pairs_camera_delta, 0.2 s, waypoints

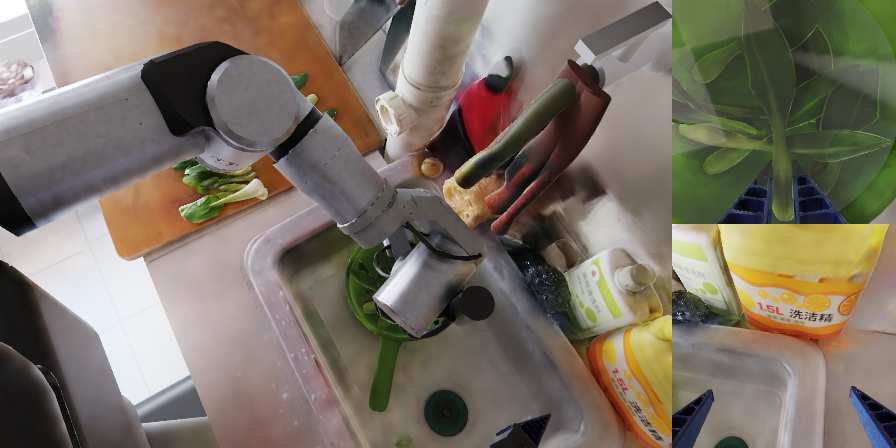R 273 261 546, 63 -27 73, 63 73 -28, 103. L 128 130 799, 8 23 97, 95 -31 0, 15. Camera 854, 0 -34 -94

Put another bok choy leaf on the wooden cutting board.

L: position x=+0 y=+0 z=+0 rotation rx=+0.0 ry=+0.0 rz=-0.1 grip=-5
